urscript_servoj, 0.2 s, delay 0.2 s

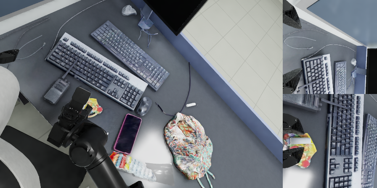R joints -10 -40 50 -133 -80 31 -78, 351 -88 50, 63 3 -78, 5 -100 0, 31. L joints 23 23 19 -157 62 73 32, 380 229 173, 81 -12 -58, -14 -99 0, 92. Camera 113 -159 848, 46 -15 -88, 39 -85 35
servoj([-0.1810, -0.6976, 0.8680, -2.3232, -1.3993, 0.5391, -1.3659]) # right
rq_move(169) # right
servoj([0.3951, 0.4031, 0.3401, -2.7479, 1.0874, 1.2748, 0.5551]) # left
rq_move(0) # left

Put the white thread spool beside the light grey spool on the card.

servoj([-0.2016, -0.6992, 0.8459, -2.3429, -1.4079, 0.5443, -1.3766]) # right
rq_move(170) # right
